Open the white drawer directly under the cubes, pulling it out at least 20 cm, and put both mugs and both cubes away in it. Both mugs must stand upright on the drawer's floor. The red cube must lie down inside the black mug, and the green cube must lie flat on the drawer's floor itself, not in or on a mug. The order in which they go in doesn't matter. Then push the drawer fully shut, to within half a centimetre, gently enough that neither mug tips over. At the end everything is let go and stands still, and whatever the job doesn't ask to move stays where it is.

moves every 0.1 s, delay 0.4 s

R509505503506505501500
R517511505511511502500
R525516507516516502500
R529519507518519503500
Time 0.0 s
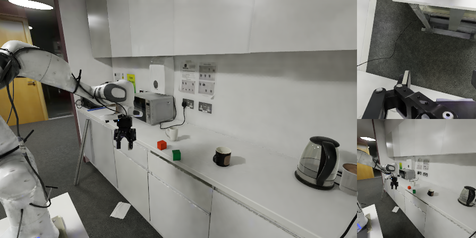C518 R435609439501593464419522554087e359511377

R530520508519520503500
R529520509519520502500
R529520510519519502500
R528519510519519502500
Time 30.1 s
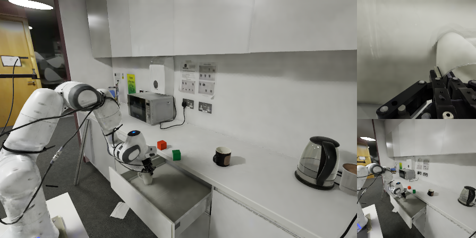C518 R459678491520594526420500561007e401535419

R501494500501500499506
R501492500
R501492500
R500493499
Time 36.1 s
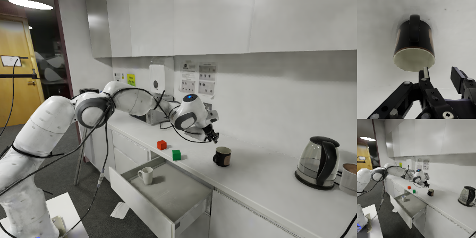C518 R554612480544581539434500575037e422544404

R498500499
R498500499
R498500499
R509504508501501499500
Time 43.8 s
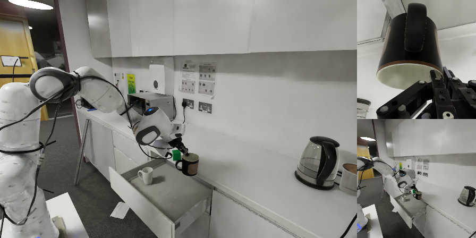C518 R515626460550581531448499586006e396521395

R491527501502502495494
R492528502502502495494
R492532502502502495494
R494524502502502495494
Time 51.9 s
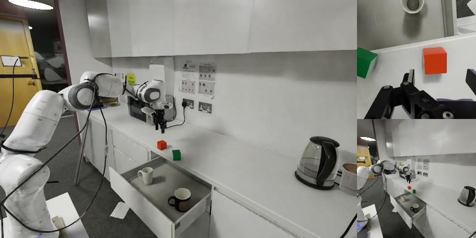C518 R471617523500600502441498581076e393540430

R509509501498505500500
R508508501498505500500
R508508501498504500500
R507508501498503500500
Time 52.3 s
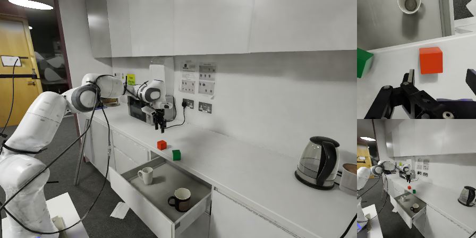C518 R470617525499600502441498581076e394543432

R506505501
R504502500
R502499500
R500497499
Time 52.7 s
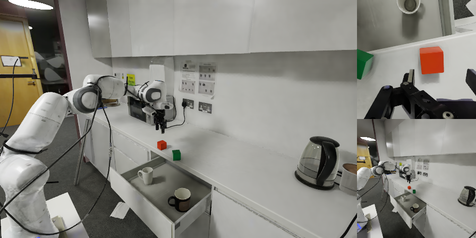C518 R471618526499600501443498582076e395544433

R499497498
R499499498
R499500498
R499500498
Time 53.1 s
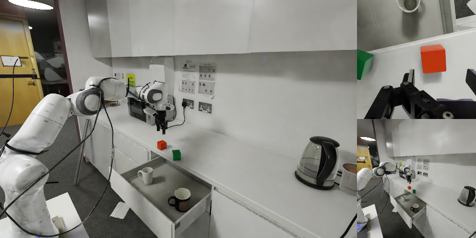C518 R472620526499600500445499583076e397547434

R499500498
R498500498
R498500498
R498500498
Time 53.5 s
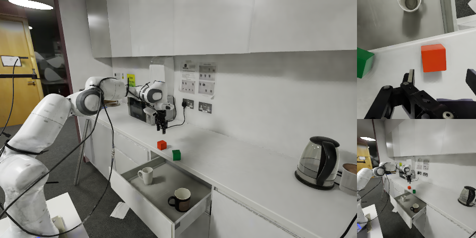C518 R473619526499600500445500583076e397547434

R498500498
R498500498
R498500498
R498500499
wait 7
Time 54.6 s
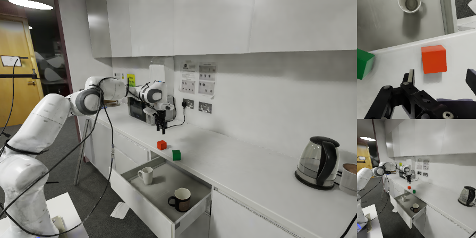C518 R472619526499600499445500583076e397546434

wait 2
R504514502501496499500
R505527503501493499500
R505527503501493499500
R504530503500493500500
R505529504501494499500
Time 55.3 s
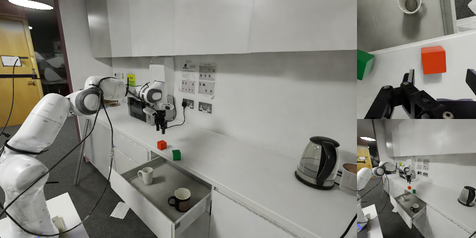C518 R472619526499600499444500583076e396546433

R506528504501494499500
R506526504501495499500
R506520504501496499500
R506516504501497500500
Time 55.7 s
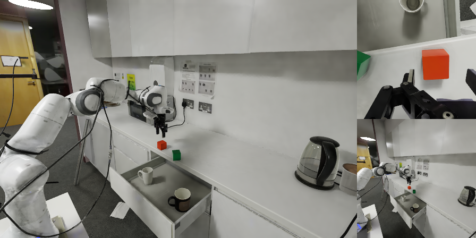C518 R472626526499600499440500580076e396546434

R506514504
R506514504
R507514504
R507515504
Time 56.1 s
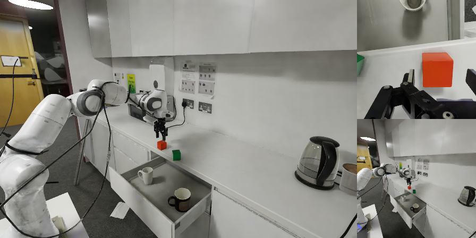C518 R472633526499600499437500578076e396548435

R507515504
R507512504
R507509504
R507506505
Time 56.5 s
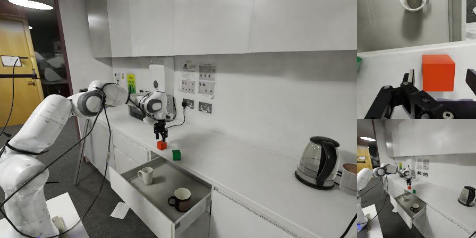C518 R471635525499600498437501577076e397548435

R507505505
R506504504
R505503504
R503501504
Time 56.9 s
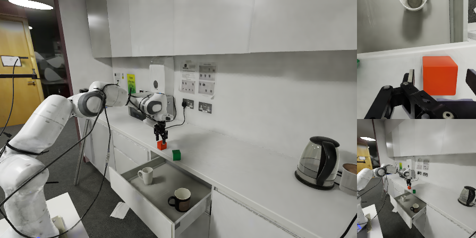C518 R472638525499600498437501577076e397549435

R501499505
R500498504
R500499503
hold
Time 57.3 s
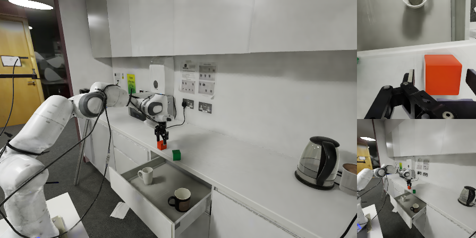C518 R473639525499600499436500577076e398549435

hold
hold
R498500498
R498499498
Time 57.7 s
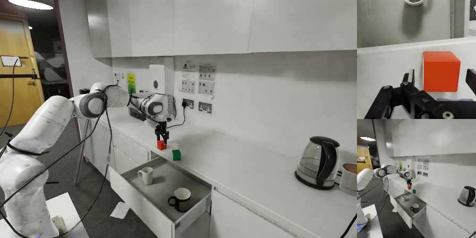C518 R473639527500600500436500577076e398550436

R498499498
R499499498500500500460
R499499498499500500460
R499499498499500500460
R499499498500500500460
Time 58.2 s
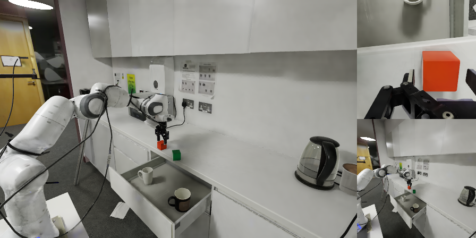C518 R473639527499600500436499577076e398551436

R499499498500500500460
R499499498500500500460
R499499498500500500460
R499499498500500500460
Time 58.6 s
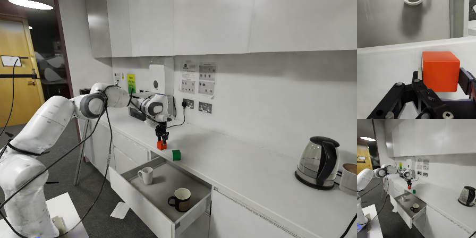C518 R473639527499600500436499577051e398551436

R499499498
R499499498
R499499498
R499499498
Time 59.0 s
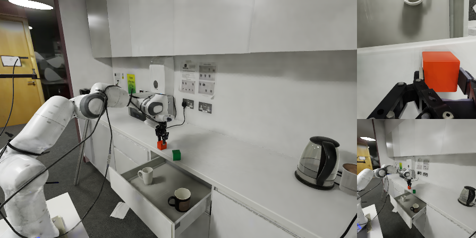C518 R473639527499600500436499577050e398550436

R501480493
R503461488
R510450471
R516446455
R519459447
R518472445
R515483448
R508492463
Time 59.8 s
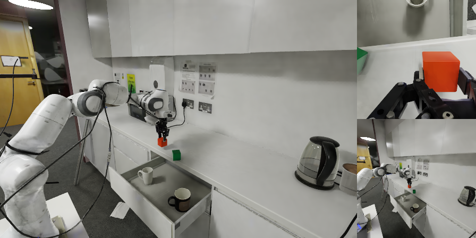C518 R475630524499600501436499577050e398546433

R508496464
R511497463
R515497458
R515496467499500497490
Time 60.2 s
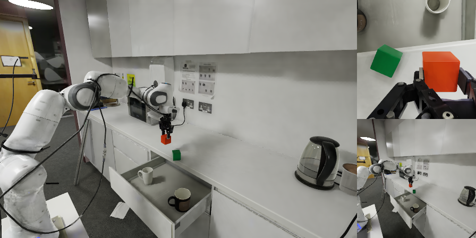C518 R482620510498600502437498577050e398538426

R516498466500500497490
R517500465500499496490
R519502460500499496490
R516501468500499496490
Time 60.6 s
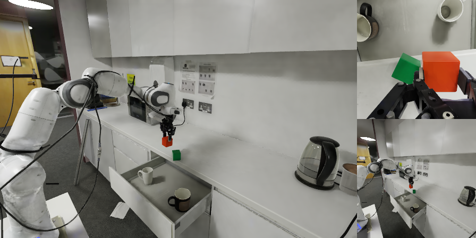C518 R485619497496600500437498577050e397534420

R517503467500499497490
R517505466500499496490
R520508462500499496490
R517507469500499496490
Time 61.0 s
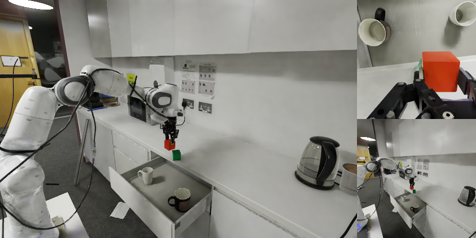C518 R489618488497600500437498578050e397531416

R517509468500498496490
R517511468500498496490
R519514464500498496490
R517511471500499497490
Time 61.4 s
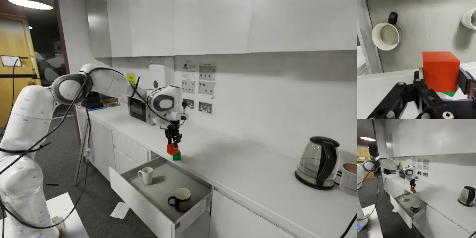C518 R494620477496600500437498578050e398529412

R517515472500499497490
R517519473500499496490
R518524471500499496490
R516520477500499497490
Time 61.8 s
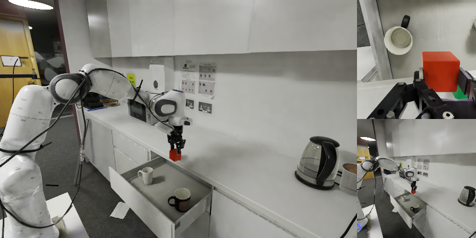C518 R498624466497600500437498578050e399528409

R516525479501499497490
R518530482501499497490
R519538481501499497490
R517532487501499497490
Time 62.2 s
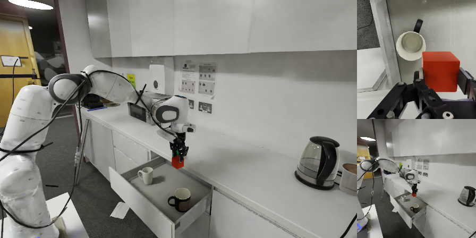C518 R502630455497600499437498578050e401528407

R516536491501499497490
R515538495501500497490
R514539497501500497490
R514537498501499497490
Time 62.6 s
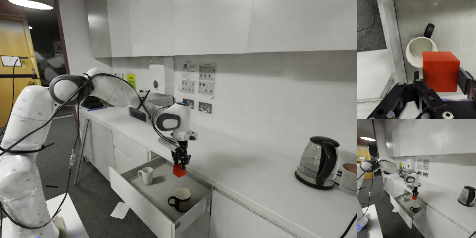C518 R505638447497600499437498578050e403529406

R513526501501499497490
R512522504501499497490
R511518506501499497490
R510518507502499497490
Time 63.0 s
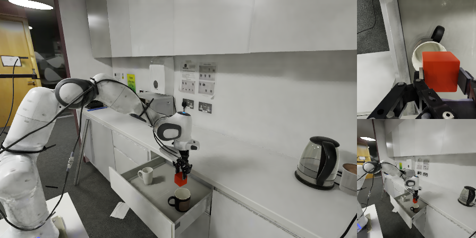C518 R506647443497600499437499578050e406531408

R510517507502499497490
R510516506502500497490
R510515506501500497490
R510514506501499497490
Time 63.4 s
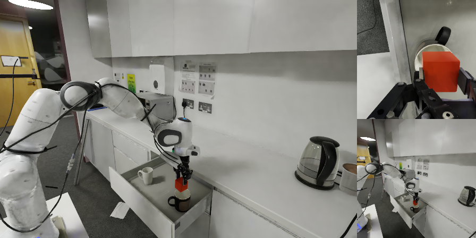C518 R507655442497600498437499578050e408534409

R509514506501499497490
R509512506502499497490
R509510506502500498490
R510507506
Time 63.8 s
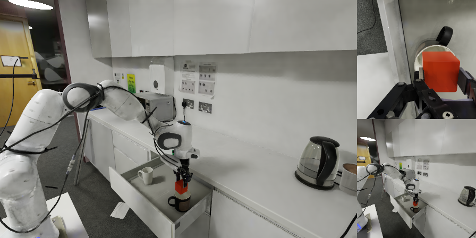C518 R507659442497600499437499578050e410535410

R510505506502499497490
R510504507502499497490
R510504507501499497490
R509504507
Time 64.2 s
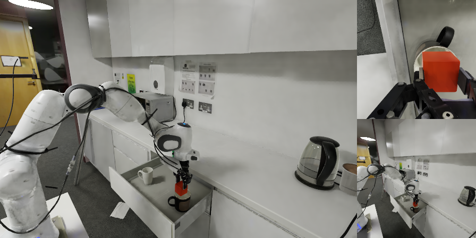C518 R507661442497600499437499578050e410536411

R508504505
R507503503
R506501502
R505499501
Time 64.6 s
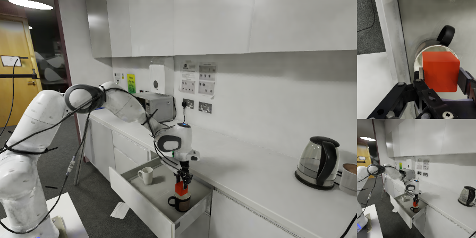C518 R507661442498600499437499578050e411537410

R503499501
hold
hold
hold
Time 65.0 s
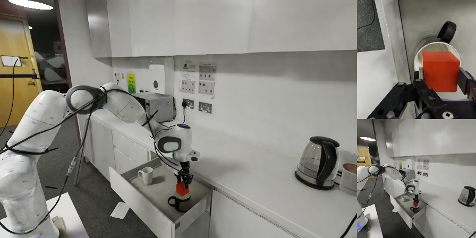C518 R509662443500600500437500577050e411537411

hold
hold
R499502501
R498504503
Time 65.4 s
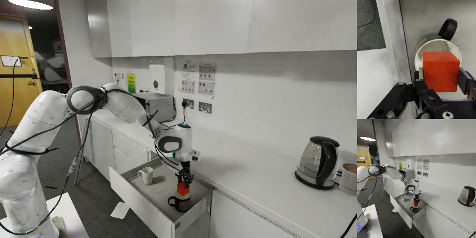C518 R510662444500600500437500577050e411538411

R498505503
R498507503
R499508502
R500508502
R501508501
R502509501
R502508501
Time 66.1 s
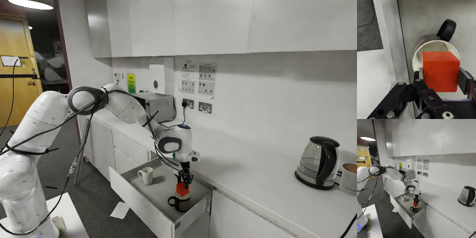C518 R509664444499600500436500577049e412538411

R502509501
R503509502
R503508502
R503508502
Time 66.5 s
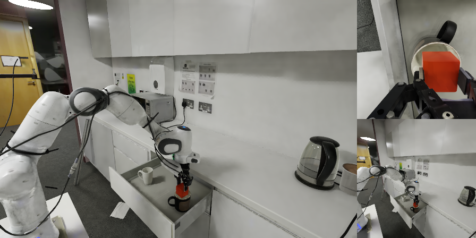C518 R508666444499600499436500577049e413539412

R502509502
R502508502
R502509502
R502509502
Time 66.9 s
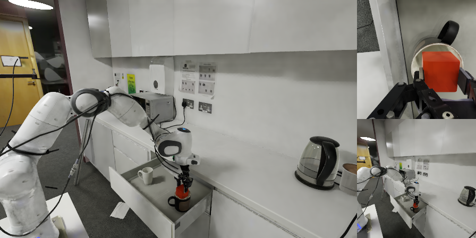C518 R508668444499600499436500577049e413541412

R502508502
R502509502
R502509502
R502508502
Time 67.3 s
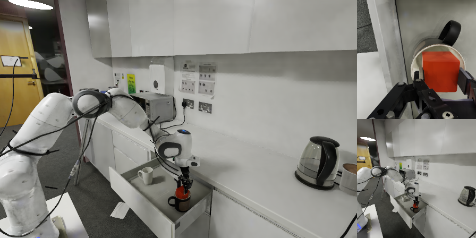C518 R508671444499600499436500577049e414542413

R502509501
R502509501
R502508501
R503508502
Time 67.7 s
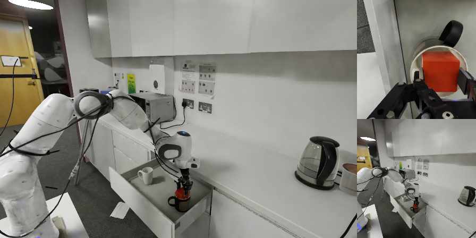C518 R508674444499600499436500577049e415543414

R503509502
R503508502
R502509502
R502509502
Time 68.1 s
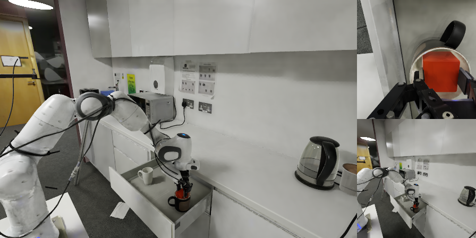C518 R508676444499600499436500577049e416544414

R502508502
R502509502
R502509502
R502508501
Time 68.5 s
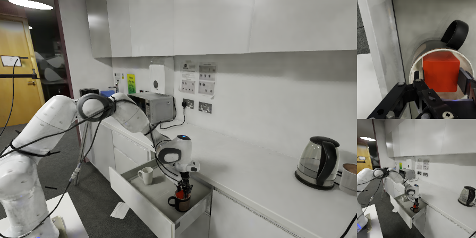C518 R508679444499600499436500577049e417546414

R502506501
R503503501
R503501502
R502500502
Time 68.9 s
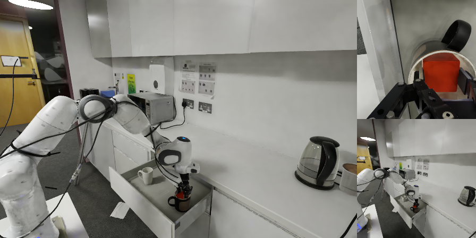C518 R508681444499600499436500577049e418547415

R502500502
R501500502
hold
R500500500501500500514
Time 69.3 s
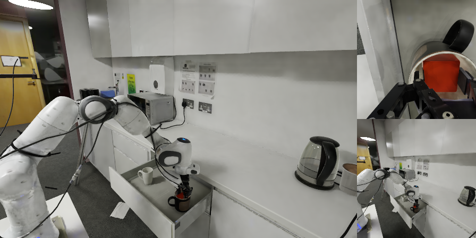C518 R508682444499600499436500577049e418548415

R500500500501500500505
R500500499500500500505
hold
hold
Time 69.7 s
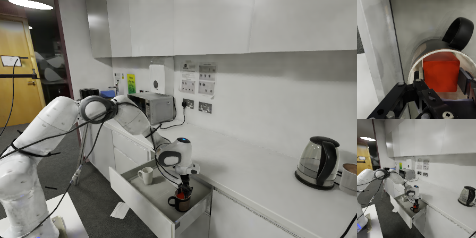C518 R509682445499600499436500577049e418548415

hold
hold
hold
hold
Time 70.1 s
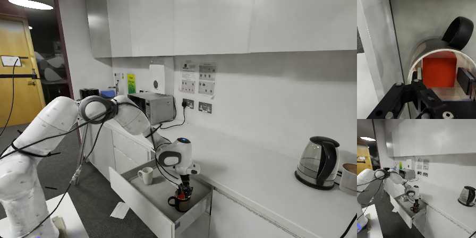C518 R509682445500600500437500577054e418547415

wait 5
R499482499
R499464500500501500500
R498443502500505499500
R495428504500508499500
R490421510500512500500
R483422515500514500500
R479428523499515500522
R477434528499515500522
R476440534499516500519
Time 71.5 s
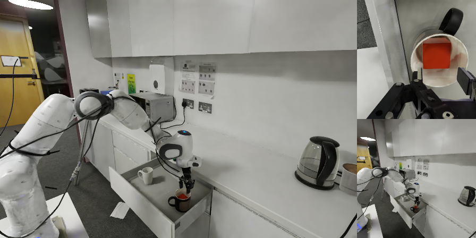C518 R512669447503600502439500579054e415542413

R478444538499516500510
R480448542499516500500
R483451546498516499500
R484455549498516499500
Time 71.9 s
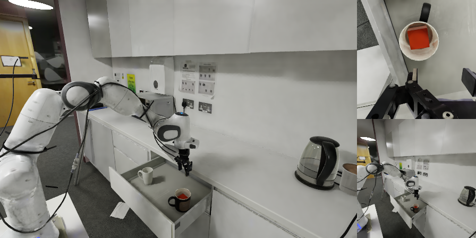C518 R510648456505600504450499586071e406533411

R485458552498516499500
R488467542498514499500
R492476530498511500500
R496485519497509500500
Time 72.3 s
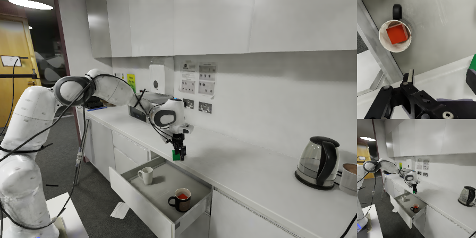C518 R504633470507600505462498592076e400530412

R499491512497507500500
R500494509496506500500
R499495508496506500500
R499495508496505501500
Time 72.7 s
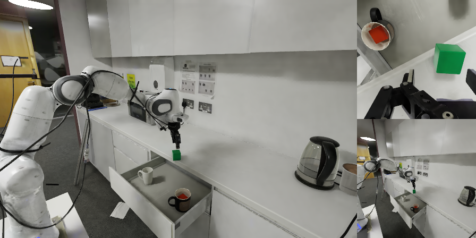C518 R499623485509599506472497596076e397530414

R498495508497505501500
R499494508497505500500
R498495507497505500500
R498496504497504501500
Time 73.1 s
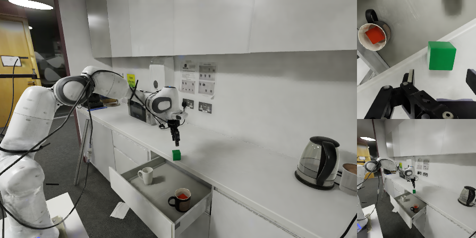C518 R499621488510599505476497597076e397530416

R499497501496503501500
R499498500496503501500
R500498499497503500500
R500499499497503500500
